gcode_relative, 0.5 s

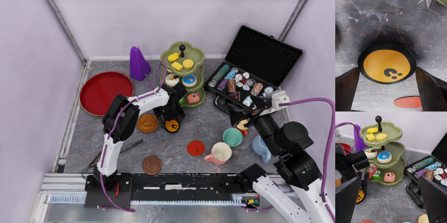R 200 -214 378, 93 37 4, 37 -93 -4, 87. L 293 25 22, 8 3 -100, 41 -91 1, 81. Camera -163 5 954, 49 4 -87, 2 -100 -3

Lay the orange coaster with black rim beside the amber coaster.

T2 G91 G1 X0.1 Y0.5 Z-0.6 A0.0 B0.0 C0.0 S70.8
